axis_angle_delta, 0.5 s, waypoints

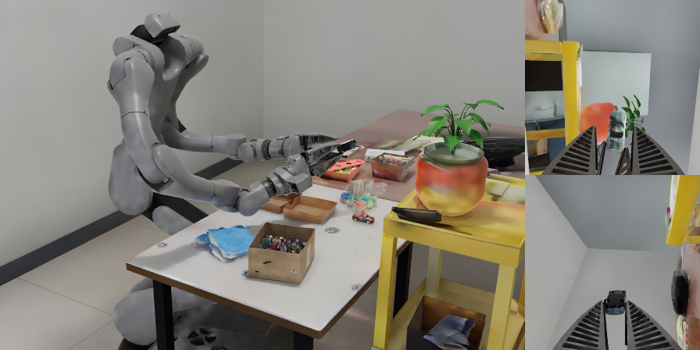R 551 88 224, 66 65 36, 30 21 -93, 25. L 533 134 221, 94 -26 22, -21 4 98, 45. Camera 965 -1730 818, -32 88 -34, 94 34 0

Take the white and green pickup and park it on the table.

right position: 0.0 0.0 0.0; gripper: 1.8
left position: 3.7 -1.0 1.0; rotation: 0.67 0.70 -0.25 0.1; gripper: 4.0
